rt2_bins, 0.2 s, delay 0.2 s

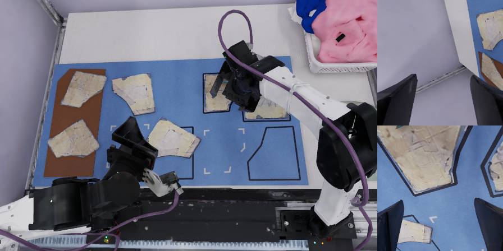R 364 -58 67, 32 15 -94, -36 -89 -27, 88. L 193 183 260, 86 -29 -43, -35 26 -90, 65. Camera 4 6 849, 33 7 -94, 3 -100 -7

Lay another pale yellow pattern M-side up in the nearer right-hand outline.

0 116 137 127 125 117 155 0 128 128 128 128 128 128 66
